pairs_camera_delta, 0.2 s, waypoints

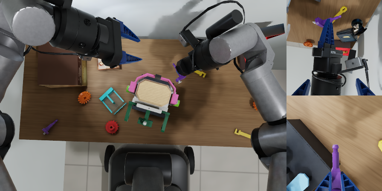R 140 -92 749, -34 13 93, 82 -43 37, 10. L -16 -129 552, 68 7 73, -10 -98 19, 53. Camera 858, -4 -6 -100

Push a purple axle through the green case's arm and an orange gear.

R: position x=-2 y=-2 z=-6 rotation rx=-0.8 ry=-0.5 rz=+2.6 grip=-10 | L: position x=+9 y=-1 z=-15 rotation rx=+1.3 ry=+1.1 rz=+1.4 grip=+1
